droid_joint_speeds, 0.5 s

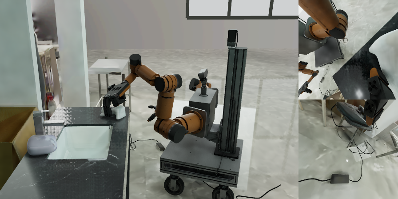R joints 114 -95 58 34 -83 -106 -27, 661 -517 -498, 72 15 -68, -15 99 5, 150, tips -94 -46 167, -184 -207 115, -161 -231 111, -37 -91 42, -19 -109 35. L joints -100 86 -94 82 -108 -111 120, 495 606 34, -15 -17 -97, -36 92 -11, 64, tips -89 61 158, -125 150 147, -97 164 142, -37 91 42, -18 109 35. Torso joints 42. Base. Camera -329 2229 774, 32 -88 -34, -94 -34 0

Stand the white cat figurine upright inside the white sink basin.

[0.00, 0.00, 0.00, 0.00, 0.00, 0.00, 0.00, 0.00, 0.000, 0.000, 0.000, 0.000, 0.000, 0.000, 0.000, 0.000, 0.000, 0.000, 0.000, 0.000, 0.000, 0.000, 0.000, 0.01, 0.01, 0.01, -0.05, 0.01, -0.01, 0.06, 0.58, -0.001, 0.004, -0.002, -0.003, 0.003, -0.001, -0.003, 0.004, 0.000, 0.000, 0.000, 0.000, 0.000, 0.000, 0.000, 0.000, 0.000, 0.000, 0.000]
